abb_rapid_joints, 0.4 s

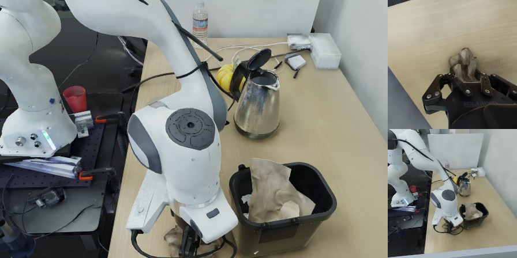R joints -34 24 -17 -122 16 146 -42, 362 -448 18, 0 0 -100, 37 93 0, 64. Camera 311 -756 656, 12 71 -69, 99 -16 0
MoveAbsJ [-33.8,24.4,-16.6,-122.1,15.7,146.0,-41.5], vmax, fine, tool0;
g_MoveTo 64.2;

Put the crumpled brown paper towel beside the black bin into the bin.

MoveAbsJ [-34.1,24.5,-16.4,-122.0,15.7,145.6,-41.6], vmax, fine, tool0;
g_MoveTo 4.6;
